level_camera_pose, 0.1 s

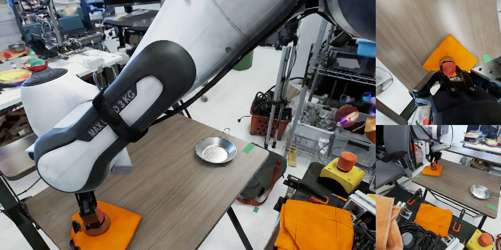R -219 498 364, 1 100 0, 41 0 -91, 43. Camera 562, 0 56 83, 100 0 0
R445625341501600500541500409043

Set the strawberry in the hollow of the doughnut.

R445625341501600500541499409003
